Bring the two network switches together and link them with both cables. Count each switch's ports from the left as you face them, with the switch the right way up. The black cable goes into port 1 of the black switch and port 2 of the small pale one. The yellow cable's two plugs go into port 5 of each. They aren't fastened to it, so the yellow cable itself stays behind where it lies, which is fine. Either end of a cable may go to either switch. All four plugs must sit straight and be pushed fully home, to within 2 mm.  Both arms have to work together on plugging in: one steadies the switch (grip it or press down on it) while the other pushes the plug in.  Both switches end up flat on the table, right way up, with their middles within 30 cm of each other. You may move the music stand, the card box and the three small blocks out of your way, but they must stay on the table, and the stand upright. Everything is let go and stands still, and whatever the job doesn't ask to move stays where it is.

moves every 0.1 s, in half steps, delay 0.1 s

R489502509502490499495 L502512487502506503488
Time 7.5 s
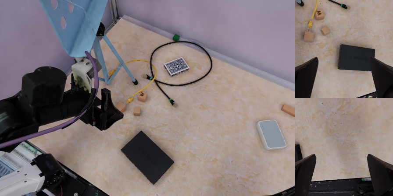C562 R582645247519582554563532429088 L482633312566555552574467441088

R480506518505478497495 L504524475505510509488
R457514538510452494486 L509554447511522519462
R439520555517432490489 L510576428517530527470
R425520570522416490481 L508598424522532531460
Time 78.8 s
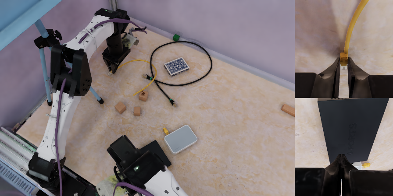C562 R503673275489599510448486585000 L469689381501600501580500440012

R505538497 L496418468501492502490
R508550493 L501420449501484502490
R507546496 L511426397497464502490
R504540500 L523416370501448502490
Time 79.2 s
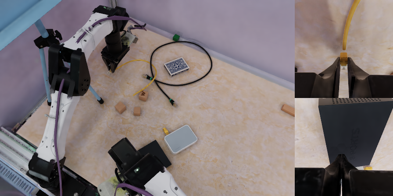C562 R504679275489599509448486585000 L468686375499600497584499446012

R503532501 L540412356509434500490
R503530501 L552418356514428497490
R504528500 L549440360514420497490
R506528499 L544460358511416499490
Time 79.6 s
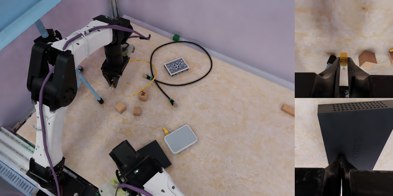C562 R503682275488599510449486584000 L474677351499600496596500472012

R505526497 L543472356509414500490
R505526497 L544474354507412501490
R505526497 L543478352507412501490
R507526496 L542482355507410501490
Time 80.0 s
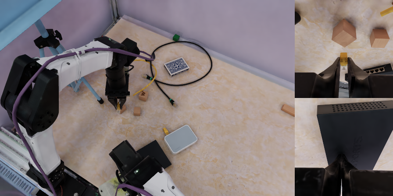C562 R503682275488599510449485584000 L481677327499600496600502509012

R507526496 L534490368506418499490
R506526494 L529496385504424500490
R506526494 L519498420504438500490
R506526494 L512496447504452500490
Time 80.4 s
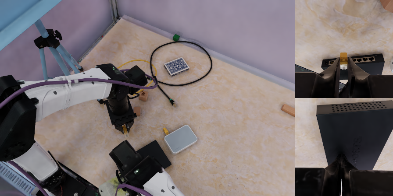C562 R503682275488599510449485584000 L487678307499600497591502541012

R507526496 L502492476504468500490
R507526496 L496488489503480501490
R507524496 L490484494503490501490
R507526496 L487484493
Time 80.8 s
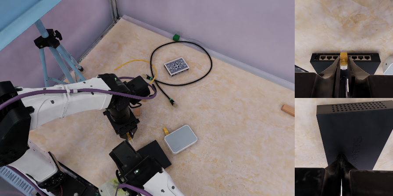C562 R503682275488599510449485584000 L489679305500600498585501553012

R507526496 L486484492
R507526496 L483484491
R506526494 L483486491
R506526494 L483492491
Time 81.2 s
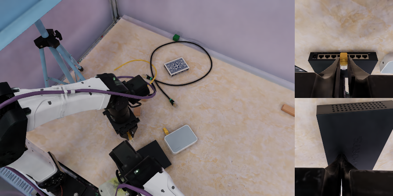C562 R503682275488599510449485584000 L489677305503600499584498554012

R506526494 L485500490498502505490
R507526496 L489504492498502505490
R507526496 L492504498
R506526494
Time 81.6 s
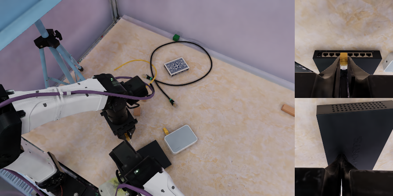C562 R503682275488599510449485584000 L487677304500600498585501553012

R506526494
R507526496
R507526496
R507526496
R506526494
R507530496 L503522501
R507532496 L505544502
R507532496 L505562502501502497490
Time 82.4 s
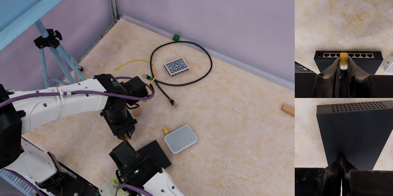C562 R503682275488599510449485584000 L486679303499600498585501553012

R506532494 L509568504
R506532494 L514558508502502495490
R506532494 L518538508501502493490
R506532494 L522524506502502492490
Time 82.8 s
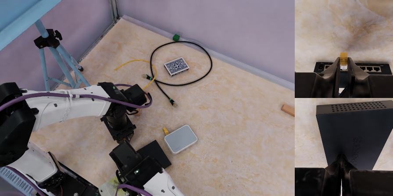C562 R503682275488599511449485584000 L486687303499600498585502553012

R506532494 L521514497501502493490
R506532494 L517512490
R509532495 L517510486
R509532495 L520510482
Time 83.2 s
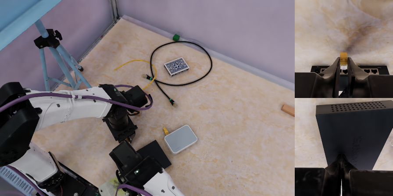C562 R503682275488599511449485584000 L487688303501600499586500552012

R508532493 L519508480
R506532494 L519508480
R506532494 L516508484497494499490
R506532494 L516508484497494499490
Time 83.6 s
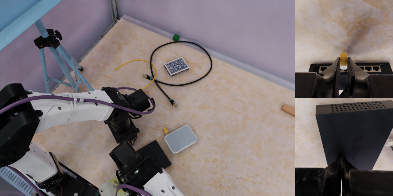C562 R503682275488599511449485584000 L489688300501600499587500550012

R508532493 L515508482497494499490
R508532493 L514508485497494499490
R508532493 L510508490497494499490
R508532493 L509508495497494499490
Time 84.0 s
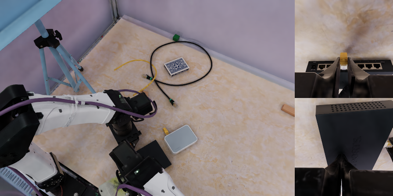C562 R503682275488599511449485584000 L490688299501600500586500551012

R508532493 L508508493
R508532493 L508508493
R508532493 L508508493
R508532493 L508508493
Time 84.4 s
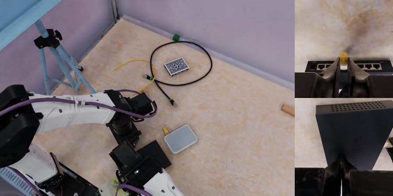C562 R503682275488599511449485584000 L490688299500600500585500552012

R508532493 L506506494
R508532493 L504502495
R506532494
R508532493
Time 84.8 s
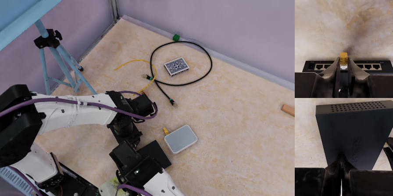C562 R503682275488599511449485584000 L491689298501600498585500553012

R508532493
R508532493
R506532494
R508532493 L503500496
R508532493 L505500493
R508532493 L509500488
R508532493 L512500484
R506532494 L508500489
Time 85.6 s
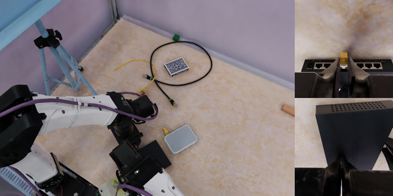C562 R503682275488599511449485584000 L492689296501600498585500552012

R508532493 L505500493
R506532494 L506500494
R508532493 L506500494
R506532494 L506500494
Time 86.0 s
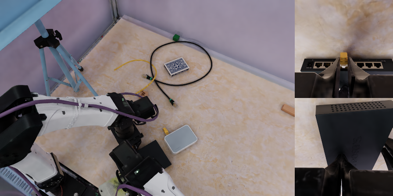C562 R503682275488599511449485584000 L492689296501600499585500553012

R508532493 L506500494
R508532493 L506500494
R508532493 L506500494
R508532493 L506500494
R508532493 L506500494
R508532493 L506500494
R508532493 L506500494
R508532493 L506500494
R508532493 L503500498499502498514
R508532493 L501500502499502498512
R506532494 L501482502499502498511
R506532494 L499464503
R503508496 L499446503
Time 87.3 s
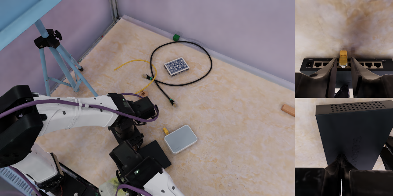C562 R503682275488599511449485584000 L492689296501600498585501553023

R500484500 L501430506
R500474500 L504418507
R503462501 L500416504
R504456500 L505428518
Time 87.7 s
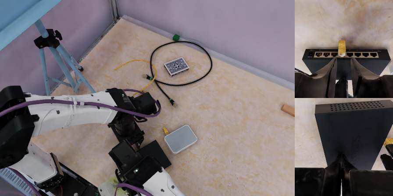C562 R502680276488599510449485584000 L493681297502600498585500553023

R507454496 L513442532
R507448496 L540454567503500501507
R505444497 L558466596501500502507
R505440497 L569480619501500502505
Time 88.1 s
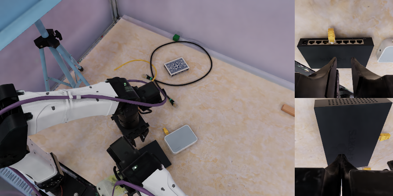C562 R502676276489599509448487585000 L500674304503600499584498554030

R507438496 L572484627
R514440501510502506514 L571486625501502502500
R521442509520504512507 L571486623
R538432527547510522509 L568496620502504503500
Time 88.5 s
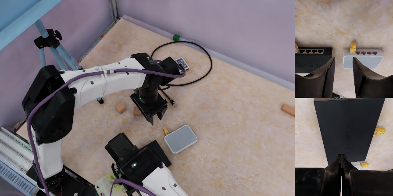C562 R502671276488599510449485584009 L516674324504600500583497556030

R551426542568514531500 L561506617
R560422565586518534511 L545516601498502505500
R555414589598520539509 L534520589498502505500
R546418602604522542514 L510516559498502508500
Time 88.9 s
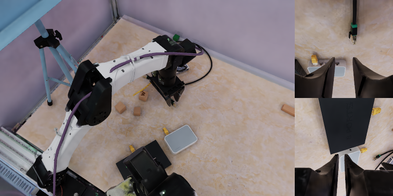C562 R512666277477590537457457579016 L530679342506600502582495557030

R545422603605522544509 L498506540498504508500
R546426602608522545514 L482496517498504508500
R548420602611524546509 L475488509498504505500
R542412596608522545511 L471486505498502505500
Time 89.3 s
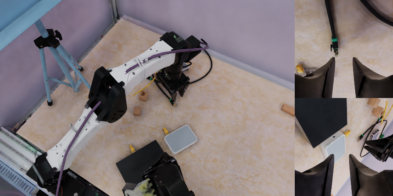C562 R520668285468566568471425559032 L533682346504600500582496557030

R540406588605522544506 L474484508
R538414571590518537506 L479478512
R537416553575518531500 L479478512
R528412537560514526500 L484478512
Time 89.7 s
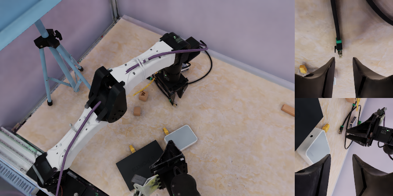C562 R524668293466538586484408535038 L531683346502600499583499556030

R516408525546510520500 L489478509
R513420515534508515500 L496478505
R517448509522508511500 L501478502
R519464505516508507500 L504480503
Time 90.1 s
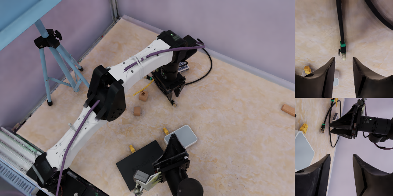C562 R523660296465523591491403521038 L529682346502600498583500556030

R518470504512508505500 L505486502
R517476502509508504500 L504494500
R513482502506506503500 L504502500
R507486501504504503500 L504504500
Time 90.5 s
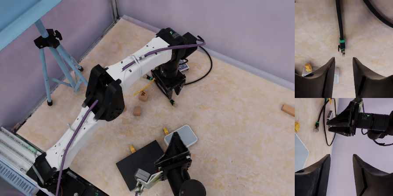C562 R525658297467519592493402517038 L529679347503600500583498556030

R504490500 L504504500
R502494499 L503504501
R500494500 L502504499
L500506500
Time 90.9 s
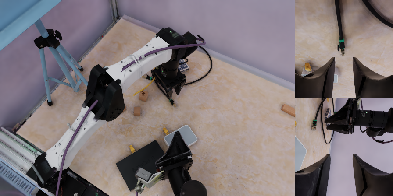C562 R526657297468517593494402516038 L529679347503600501583497556030

L502506499
L500506500
R500504500 L500506500
R500504500 L500506500
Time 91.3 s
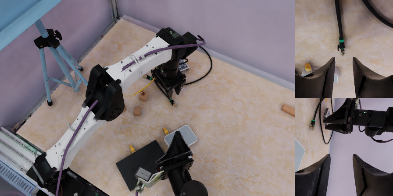C562 R526656297468517593494401516038 L529679347503600501583497556030

R498504501 L500506500
R497504499 L500506500
R497504499 L500506500
R497504499 L500506500
L500504500
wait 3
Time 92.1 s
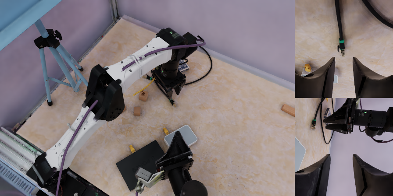C562 R526657297468518593494402517038 L529680347503600500583497556030

L501520497497494504500
L502536495497488504500
L502546495496484505500
L498548497496484505500
L507524505502486499500
L510518506503488498500
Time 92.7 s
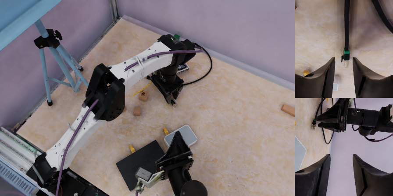C562 R526657297468518593494402517038 L528687346499600497580502561030

L506514503502490499500
L506512503502492499500
L506510503503494498500
L503514501
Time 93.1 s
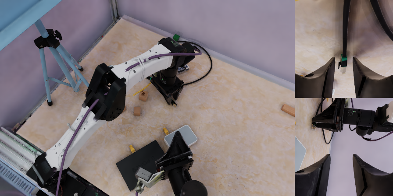C562 R526657297468518593494402517038 L528690346499600498578502563030

L502514499
L503508501
L503508501
L503508501
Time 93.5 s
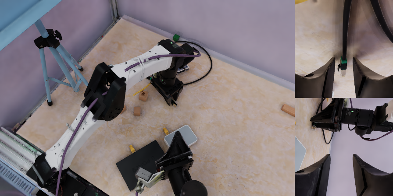C562 R526657297468518593494402517038 L528691346500600498577501563030

L502508499
L502506499
L502506499
L502506499
L501506497
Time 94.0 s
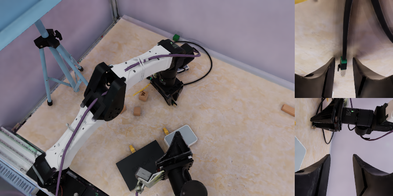C562 R526657297468518593494402517038 L528691346500600498577501564030

L499506498
L499506498
L499506498
L499506498
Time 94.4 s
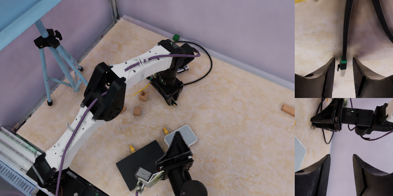C562 R526657297468518593494402517038 L528691346500600498576501565030

L499506498
L499506498498502501470
L499506498498502501470
L495506496497502504481
L492506493496500505491
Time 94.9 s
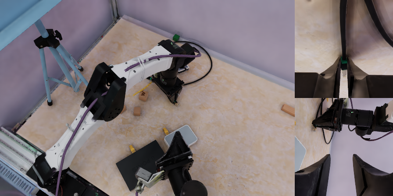C562 R526657297468518593494402517038 L529691347502600500576499565010

L493506492496500505491
L493506492496500505491
L492504493
L494504494
L494484494
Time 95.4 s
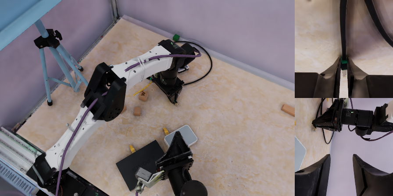C562 R526657297468518593494402517038 L529691347501600500576499565010

L494464494
L494446494
L497426499499500498492
L495414496503504494492
